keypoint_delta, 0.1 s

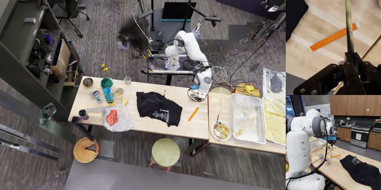R 574 1670 816, 4 99 -10, 93 -1 37, 11. Camera 1897, 0 88 47, 100 0 0

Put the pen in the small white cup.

R542509558519499496495499495
